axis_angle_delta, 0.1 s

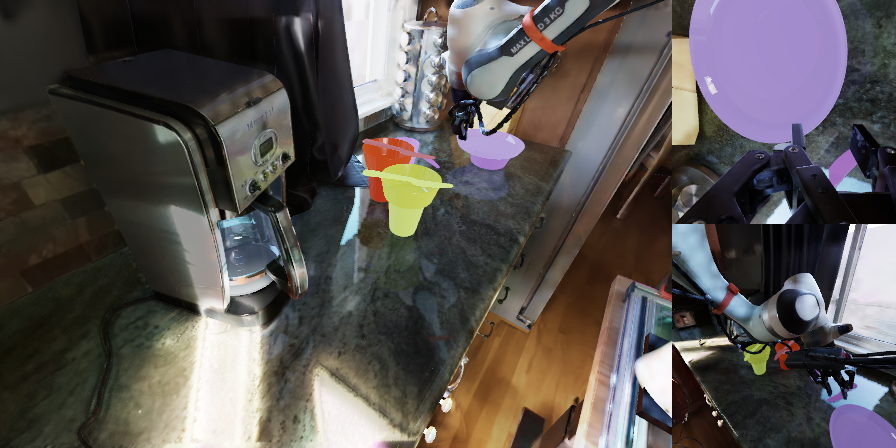R 546 -328 121, 1 -48 -87, -7 87 -48, 40. Camera 260 548 450, 52 -61 -61, -76 -65 1

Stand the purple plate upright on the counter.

position: -2.9 1.8 0.4; rotation: -0.47 -0.53 0.71 4.8; gripper: 4.0
